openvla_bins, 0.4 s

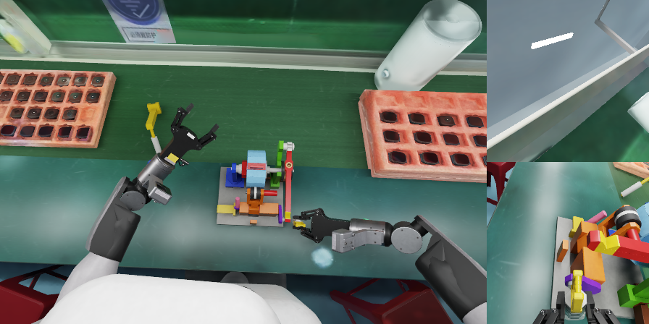R 152 170 718, -86 -1 51, 4 -100 5, 20. L -100 -103 618, 68 -72 -18, 70 54 47, 70. Camera 841, 0 -33 -94

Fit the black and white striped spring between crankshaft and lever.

125 127 127 128 128 128 15 128 128 128 128 128 128 255
